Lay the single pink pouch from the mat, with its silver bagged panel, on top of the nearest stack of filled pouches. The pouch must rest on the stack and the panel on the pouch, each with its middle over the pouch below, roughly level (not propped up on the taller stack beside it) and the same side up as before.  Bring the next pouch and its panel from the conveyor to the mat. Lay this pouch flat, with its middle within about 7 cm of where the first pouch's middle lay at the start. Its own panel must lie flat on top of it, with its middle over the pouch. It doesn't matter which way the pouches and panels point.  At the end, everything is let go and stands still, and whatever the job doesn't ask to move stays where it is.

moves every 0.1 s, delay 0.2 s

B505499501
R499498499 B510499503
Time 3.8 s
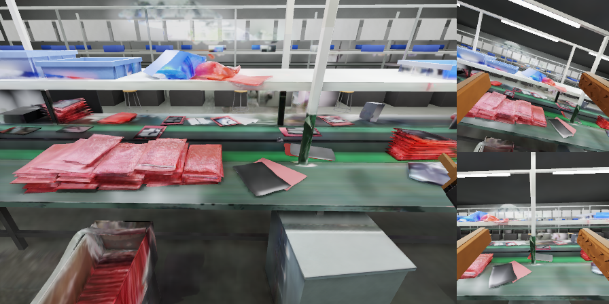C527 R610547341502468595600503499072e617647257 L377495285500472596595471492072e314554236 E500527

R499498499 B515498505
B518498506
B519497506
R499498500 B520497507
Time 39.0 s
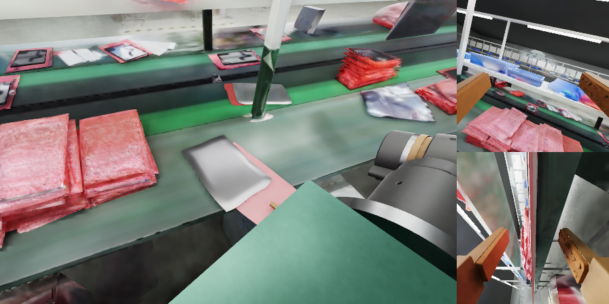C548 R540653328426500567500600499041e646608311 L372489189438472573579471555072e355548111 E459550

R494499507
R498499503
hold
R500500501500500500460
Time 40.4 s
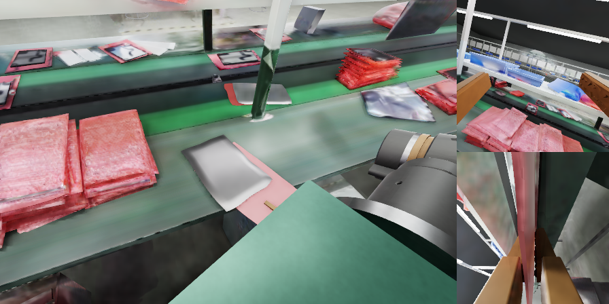C548 R537652331425501566500600499003e646607313 L372489189438472573579471555072e355548111 E459550

R487460505
R473458510
R461461513
R458461515
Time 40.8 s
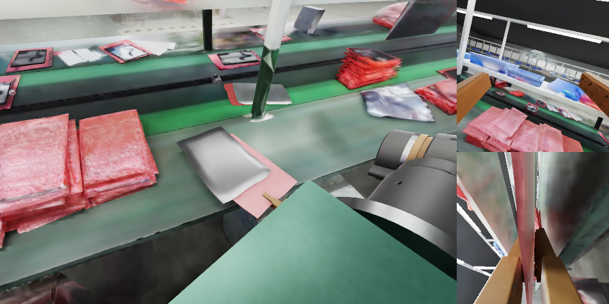C548 R531638333425502566502600499002e646607314 L372489189438472573579471555072e355548111 E459550

R459462514
R459462514
R458463515
R458462515
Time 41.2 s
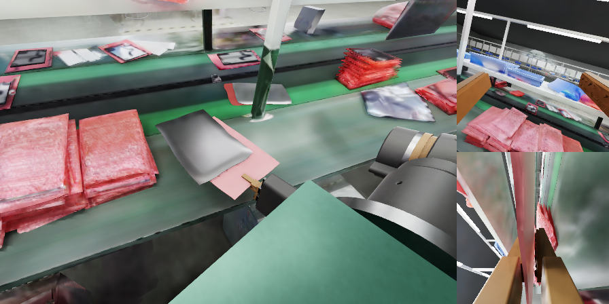C548 R513623339425502566502600499003e638616312 L372489189438472573579471555072e355548111 E459550

R458462514
R476477508
R494491502
hold
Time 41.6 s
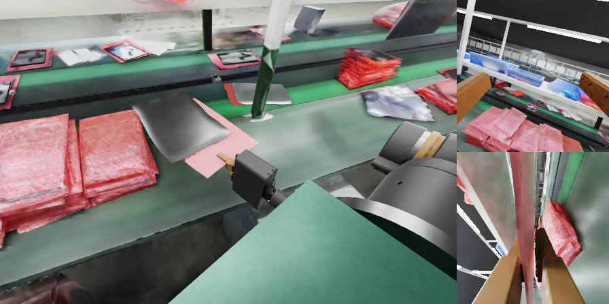C548 R497610344425501566500600499003e625628309 L372489189438472573578471555072e355548111 E459550

hold
hold
R497502501e495503498
R488510503500503500498e483511495
R475519506500505500498e466520493
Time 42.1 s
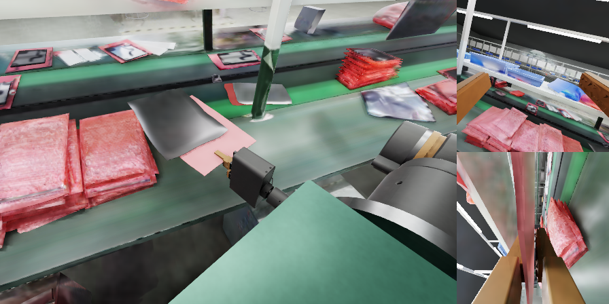C548 R497611344425501566501600499003e620631309 L372489189438472573579471555072e355548111 E459550

R461523507500506500497e451526491
R450523507500507501498e437527489
R439520504499507501498e426524488
R432515501499507500497e419518487
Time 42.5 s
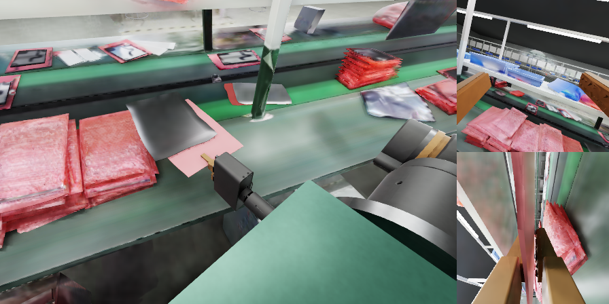C548 R483621348432501573501600499003e603638305 L372489189438472573579471555072e355548111 E459550

R428506496500506500497e416510487
R429497490500504501498e420501488
R435490487500503501498e428495488
R444487486e439491489
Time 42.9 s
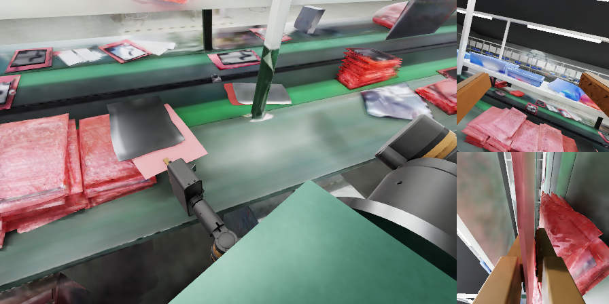C548 R454625346439502579501600498003e572644300 L372489189438472573579471555072e355548111 E459550

R458487487e455490491
R475491491e473493494
R490496496e489497498
R498499499
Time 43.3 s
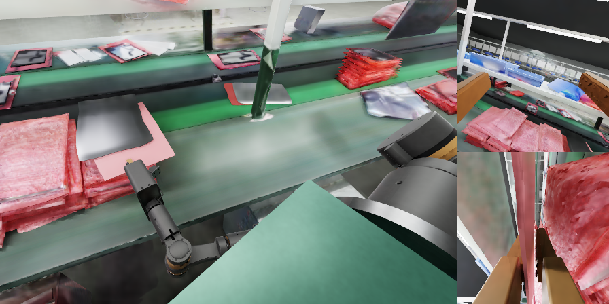C548 R436621342440502580500600498003e552641297 L372489189438472573579471555072e355548111 E459550

hold
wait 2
R500506500501501500498
R500511500
R500510500
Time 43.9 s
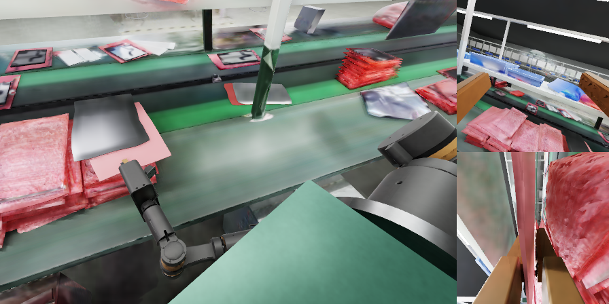C548 R436621341440501580500600499003e550641297 L372489189438472573579471555072e355548111 E459550

R500509499
R500510500
R500510500
R500507500
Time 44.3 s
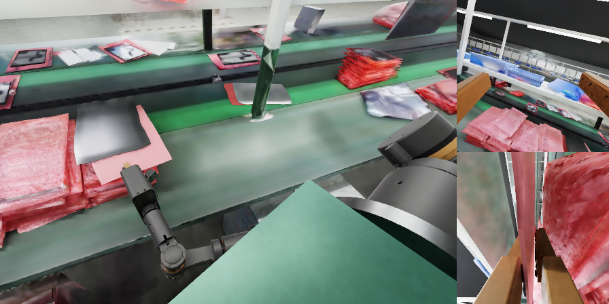C548 R436626341441501581500600499003e551641297 L372489189438472573579471555072e355548111 E459550

R500506500
R500507500
R500507500
R500506500
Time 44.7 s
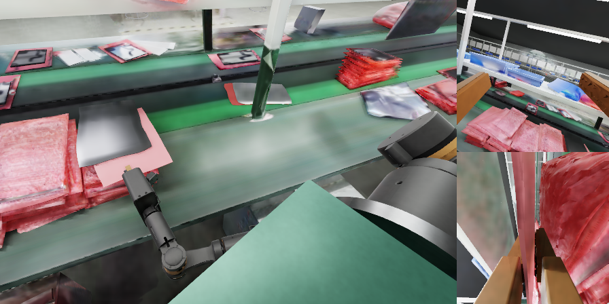C548 R436628341441501581500600499003e551641297 L372489189438472573579471555072e355548111 E459550

R500505500
R500504500
R500503500
R500504499
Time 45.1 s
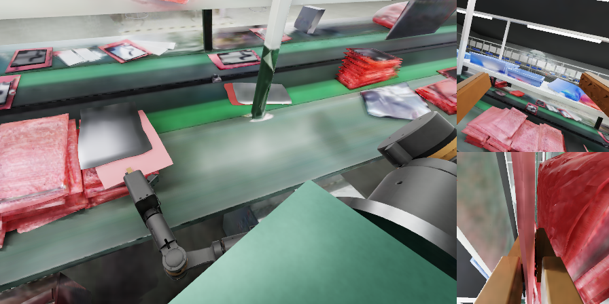C548 R436631341441501581500600499003e552641297 L372489189438472573579471555072e355548111 E459550

R500504500
R500504500
R500503500
R500503500
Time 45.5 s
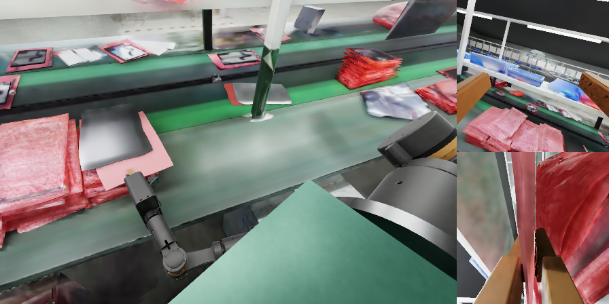C548 R436632341441501581500600499003e552641297 L372489189438472573579471555072e355548111 E459550

R500503500
R500502500
R500503500
R500503500
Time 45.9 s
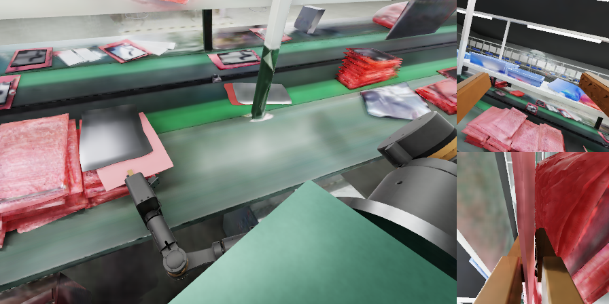C548 R436633341441501581500600499003e552641297 L372489189438472573579471555072e355548111 E459550

R500503500
R500503500
R500503500
R500503500
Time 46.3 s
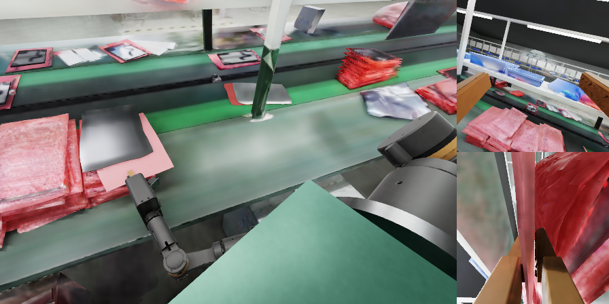C548 R436634341441501581500600499003e552641297 L372489189438472573579471555072e355548111 E459550

R500503500
R500502500
hold
hold
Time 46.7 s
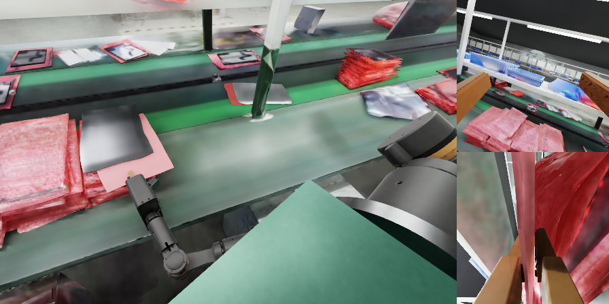C548 R436634341441500581499600499003e552641297 L372489189438472573579471555072e355548111 E459550

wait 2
R500501500500500499540
R500501500500500499540
R500500499500500500540
R500500500500500500540
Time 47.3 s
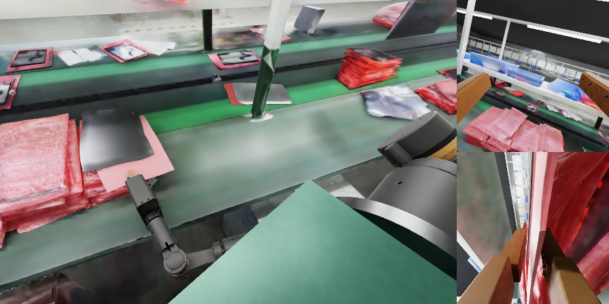C548 R436635341441501581501600499022e552641297 L372489189438472573579471555072e355548111 E459550

R500500500500500500538
R500501500500501500527
R500501500500500500515
hold
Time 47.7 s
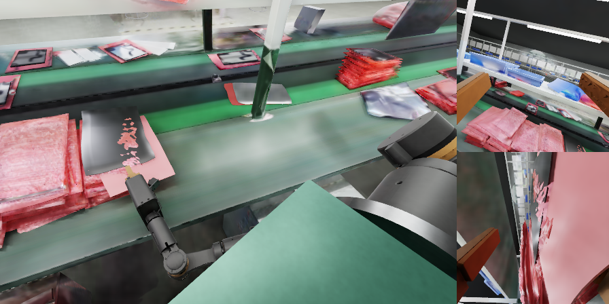C548 R436635341441501581501600499068e552641297 L372489189438472573579471555072e355548111 E459550

hold
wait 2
R504500495
R507500490
R507501491
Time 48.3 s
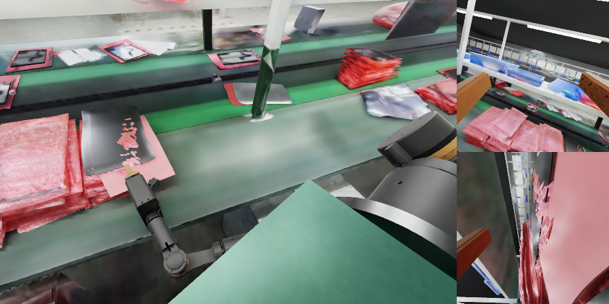C548 R436634341441500581500600499072e553641297 L372489189438472573579471555072e355548111 E459550

R507501491
R508501490
R506501491
R506501491
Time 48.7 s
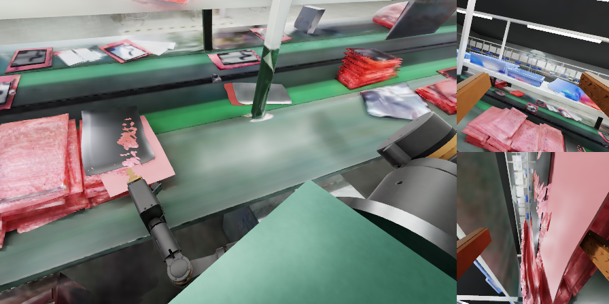C548 R439634336441501580500600499072e555642295 L372489189438472573579471555072e355548111 E459550

R508500489
R507500491
R506490492502500497492
R506478492504500494492
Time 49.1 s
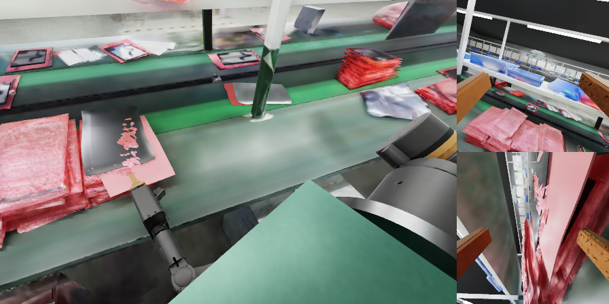C548 R442634333441501580500600499072e557642292 L372489189438472573579471555072e355548111 E459550

R504463494506500492479
R502452497508500489482
R501470498504500494490
R500492499
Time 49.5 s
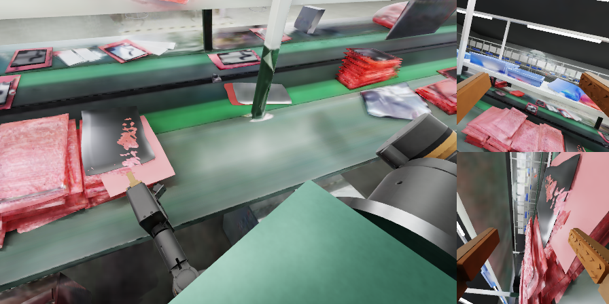C548 R444620330440501580515598510050e557642290 L372489189438472573579471555072e355548111 E459550

hold
hold
hold
hold
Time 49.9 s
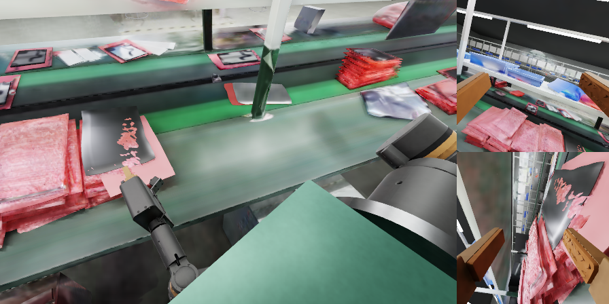C548 R443617330441501580515598510048e556642290 L372489189438472573579471555072e355548111 E459550

R503501505501501499500e502501503
R511502516503502495500e507502510
R521502531506504490500e514503518
R531501543508505487500e520504526
R538499551509506484500e525503532
R543494555510507482500e527501535
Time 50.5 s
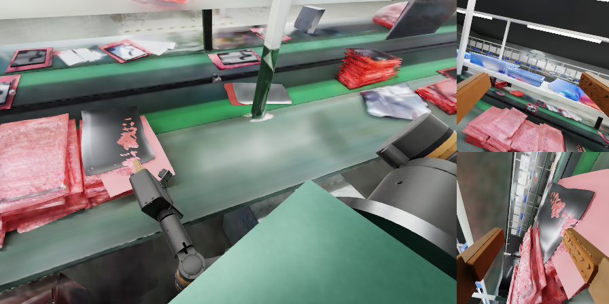C548 R452618341445502583528595516048e561643297 L372489189438472573579471555072e355548111 E459550

R545489554511507482500e529499536
R545486551511506483500e530497535
R542484545510505484500e528495532
R537484537508504486500e524494527
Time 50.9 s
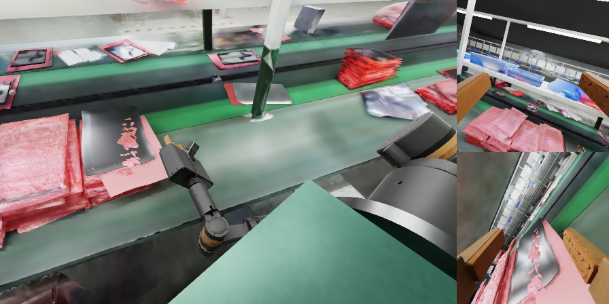C548 R470614363454503589554580526048e572643310 L372489189438472573579471555072e355548111 E459550

R528486527506503489500e518494520
R516491515504502494500e510496512
R506496505e503498505
R501499501
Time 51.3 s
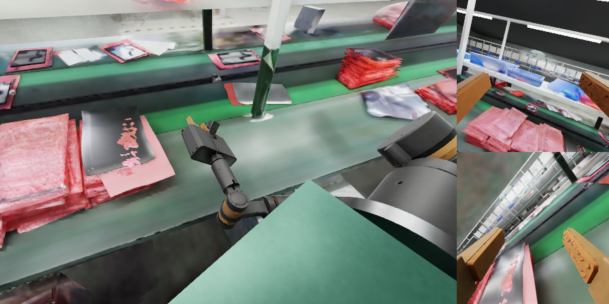C548 R482608375458501591567568530048e580641319 L372489189438472573579471555072e355548111 E459550

hold
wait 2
R499502503500500498500e499500501
R495508513501501494500e496498506
R491515527502503490500e492496512
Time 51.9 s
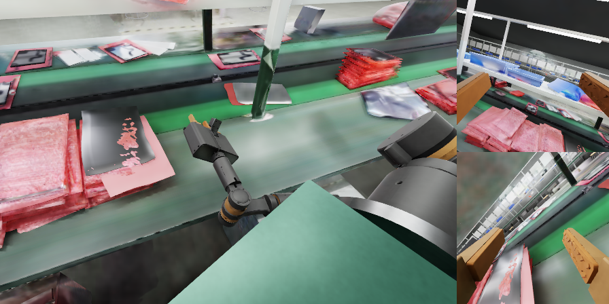C548 R482609375458502591568567530048e580640321 L372489189438472573579471555072e355548111 E459550

R489521541502504486500e488494518
R490525555502506483500e486492523
R495528568501507481500e484489526
R502529578499509480500e483487528
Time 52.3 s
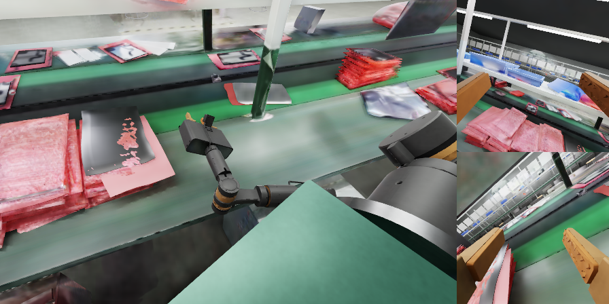C548 R478618392465507593582551527048e575638327 L372489189438472573579471555072e355548111 E459550

R511527586498511480500e481484530
R520525590496511481500e481481531
R529523590493512483500e481479531
R537520586491513486500e481478530
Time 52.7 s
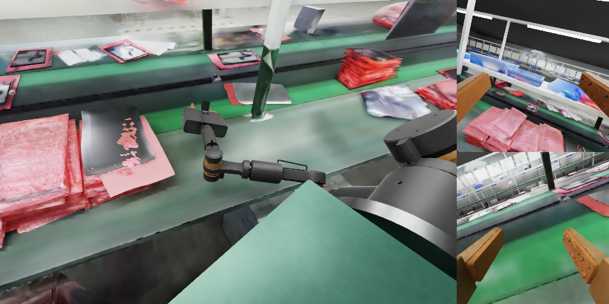C548 R481631427482520596596524513048e568632339 L372489189438472573579471555072e355548111 E459550

R542517578490512489500e483477527
R545515567489511491500e486477525
R544514556489510493500e487478522
R539512545490509496500e488480519
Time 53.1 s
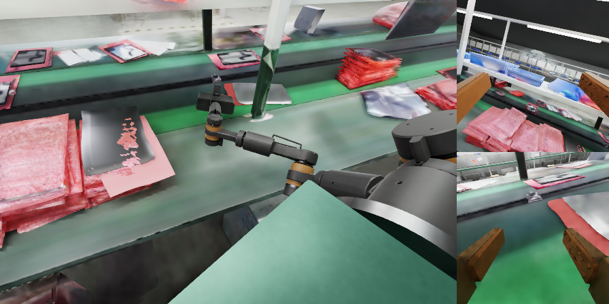C548 R498639460503536593600506494048e561623350 L372489189438472573579471555072e355548111 E459550

R532509533492507498500e491483515
R523506522494505499500e494488511
R514504512496503499500e497493506
R505501504e499497502
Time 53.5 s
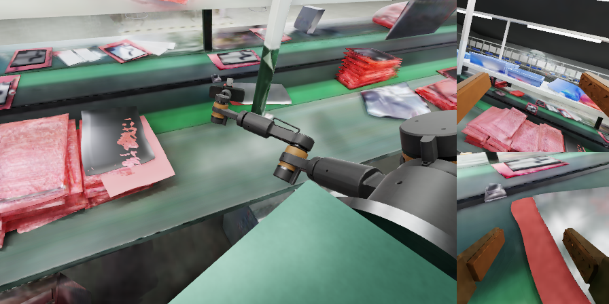C548 R512644474515547587599500483048e557616357 L372489189438472573579471555072e355548111 E459550

hold
hold
hold
hold
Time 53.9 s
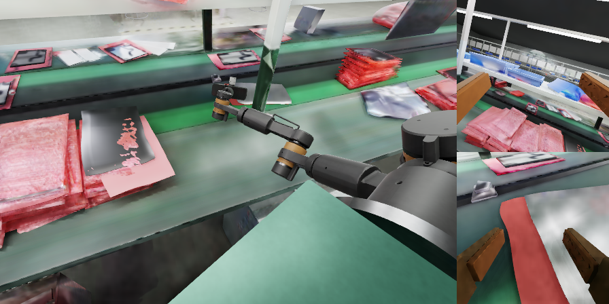C548 R513644475516549586598500482048e556615358 L372489189438472573579471555072e355548111 E459550

R501501500500500500460
R500502500500500500460
R500503500500500500468
R500503500500500500479
R500503500500500500490
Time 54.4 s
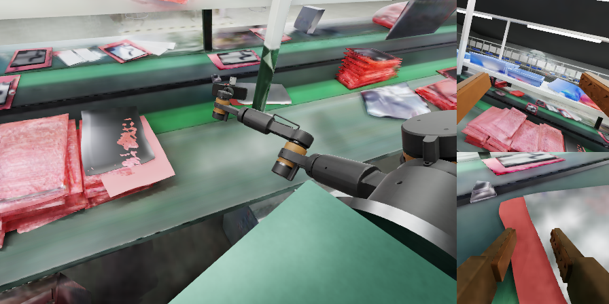C548 R513645476516549586598500482016e556615358 L372489189438472573579471555072e355548111 E459550

R500502500
R500503500
R500503500
R500503500
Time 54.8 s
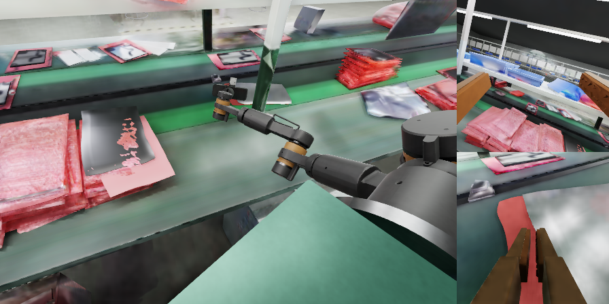C548 R513645476516549586598500482004e556615358 L372489189438472573579471555072e355548111 E459550

R500503500
R500503500
R500503500
R500503499
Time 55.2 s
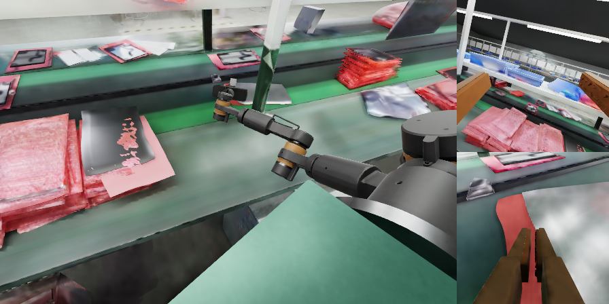C548 R514646476516549586598500482003e556615358 L372489189438472573579471555072e355548111 E459550

R500503499
R499503500
R499503500
hold
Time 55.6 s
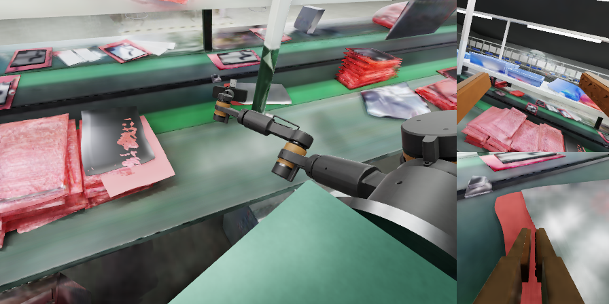C548 R514648476516549586598500482003e556615357 L372489189438472573579471555072e355548111 E459550

R500502500
R500502500
R500502500
R500503500
